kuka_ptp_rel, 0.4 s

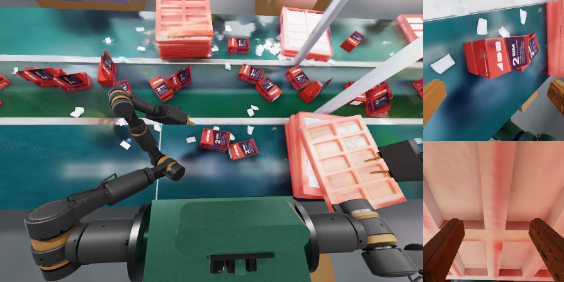R joints 70 -10 124 104 98 -100 -90, 197 -677 207, -4 25 -97, -98 -20 -1, 44. L joints -128 -126 106 -123 -22 142 -35, 392 123 219, 1 -64 -77, -27 -74 61, 72. Camera 108 45 857, 30 -5 -95, -2 -100 5

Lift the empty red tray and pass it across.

R: PTP_REL {A1 -0.70, A2 -1.75, A3 -2.32, A4 1.86, A5 -2.07, A6 2.64, A7 0.50}
R: GRIP(43.6)
